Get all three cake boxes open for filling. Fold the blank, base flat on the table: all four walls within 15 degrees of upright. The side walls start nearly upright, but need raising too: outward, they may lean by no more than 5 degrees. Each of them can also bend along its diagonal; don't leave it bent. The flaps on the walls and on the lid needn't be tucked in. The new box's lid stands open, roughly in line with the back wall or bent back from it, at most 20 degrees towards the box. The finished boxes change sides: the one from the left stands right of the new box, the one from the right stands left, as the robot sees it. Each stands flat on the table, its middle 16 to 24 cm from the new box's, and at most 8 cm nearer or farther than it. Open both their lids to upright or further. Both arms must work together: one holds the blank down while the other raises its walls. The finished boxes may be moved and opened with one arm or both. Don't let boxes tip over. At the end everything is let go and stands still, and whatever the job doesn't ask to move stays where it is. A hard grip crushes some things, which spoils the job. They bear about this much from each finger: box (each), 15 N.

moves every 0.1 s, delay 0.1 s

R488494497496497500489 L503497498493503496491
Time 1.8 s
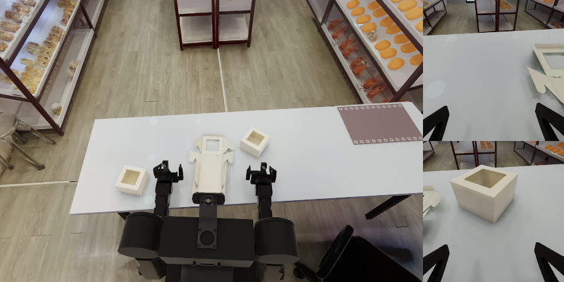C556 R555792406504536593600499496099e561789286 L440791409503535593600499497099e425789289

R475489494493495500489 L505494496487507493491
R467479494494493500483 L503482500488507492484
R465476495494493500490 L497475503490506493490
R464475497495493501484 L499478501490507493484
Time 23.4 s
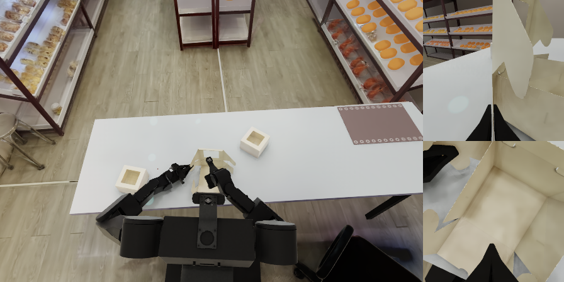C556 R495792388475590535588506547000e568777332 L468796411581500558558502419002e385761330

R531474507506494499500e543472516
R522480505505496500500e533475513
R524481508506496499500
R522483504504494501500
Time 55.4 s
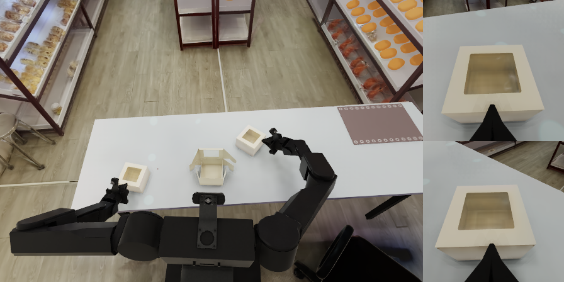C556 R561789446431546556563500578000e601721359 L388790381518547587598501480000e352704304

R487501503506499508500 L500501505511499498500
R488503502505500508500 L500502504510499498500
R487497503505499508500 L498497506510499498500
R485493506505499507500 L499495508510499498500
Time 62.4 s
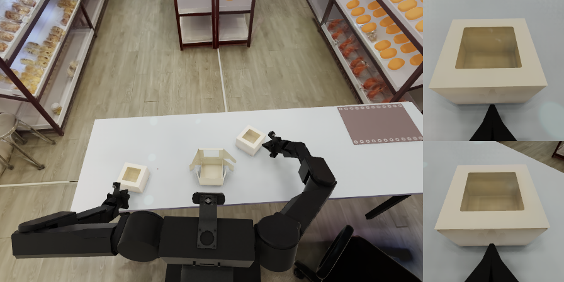C556 R562796442435556551561500579000e602726356 L388798375516557581598500481000e352706303

R496496505 L500494509
R498495505 L499494508
R498494505 L500493508
R497493505 L500493508
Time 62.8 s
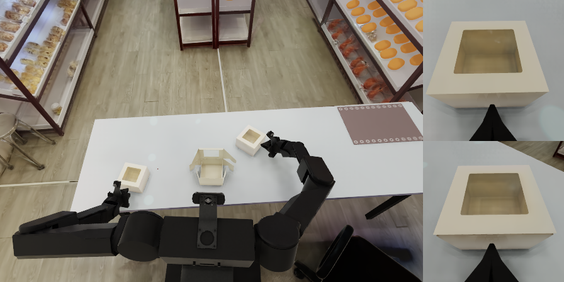C556 R561796442435556550561500579000e601726357 L388797377516557581598500481000e352707303

R496493505 L500493508
R496493505 L501493509
R496492505 L501494508
R497492505 L500494506
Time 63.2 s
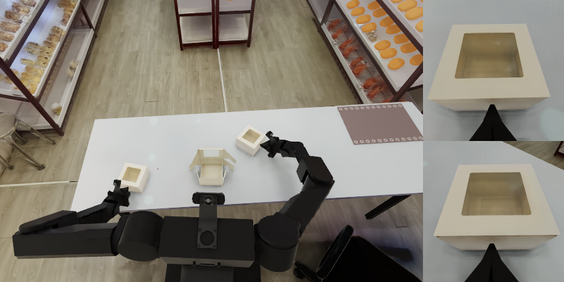C556 R561797442435557550561500579000e601726357 L388797378516557581598500481000e352707303

R497491505 L500495505
R497491505 L499495505
R497491505 L500496503
R497492505 L500497502
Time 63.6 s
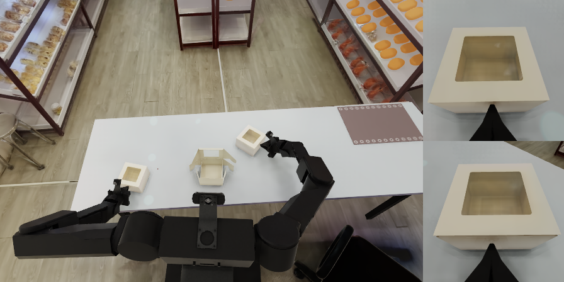C556 R561797442435557550561500579000e601726357 L388796379516556581598500481000e352707303

R498492505 L500498502
R498494504 L500498501
R499496502
hold
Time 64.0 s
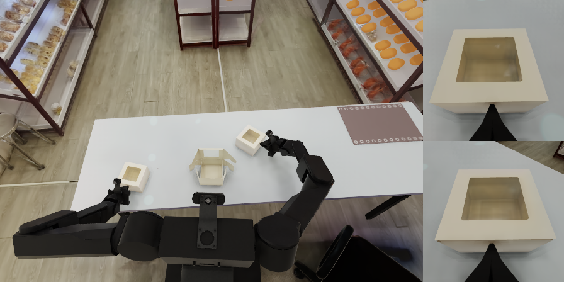C556 R560795443434556550561500579000e601726358 L388796379516555582598500481000e352707303

hold
R500499501 L501499500
R500498501 L501498501
R499497501 L500497501
R498497501 L500497502
R498496501 L501496502
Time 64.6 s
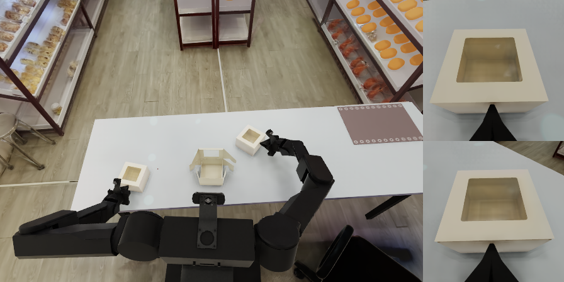C556 R560795444435556551561500579000e601726358 L388795380516555582598500481000e352707303

R497496501 L501495502
R497495501 L501495502
R497495502 L502494502
R497495501 L501493502
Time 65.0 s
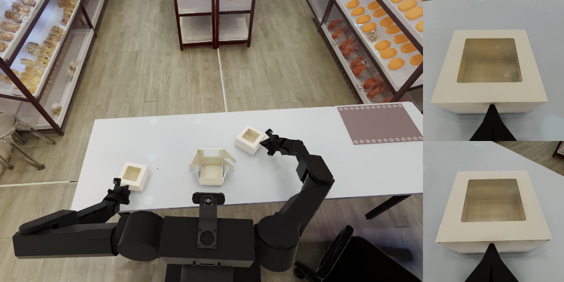C556 R560794444435557551561500579000e601725358 L388795380516555582598500481000e352707303

R497496502 L501493502
R496496501 L501493503
R496496502 L501494503
R496496502 L502493502
